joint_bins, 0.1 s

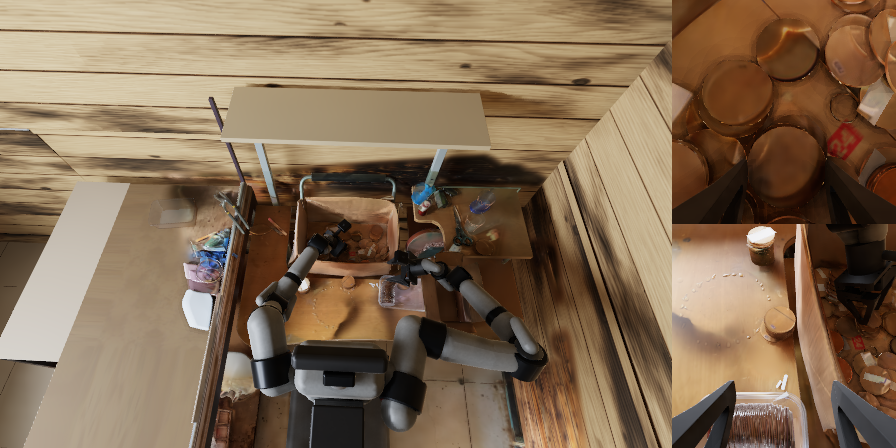R joints 5 94 -7 -132 42 -3 -51, 359 -163 218, 7 80 -59, 100 -8 1, 59. L joints -19 8 -29 -77 -1 52 -30, 539 13 35, 30 -42 -86, -71 -70 9, 48. Camera -96 -1 1373, 48 3 -88, 4 -100 -1

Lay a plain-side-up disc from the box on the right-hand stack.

128 128 128 128 128 128 128 170 126 135 126 109 133 142 131 125
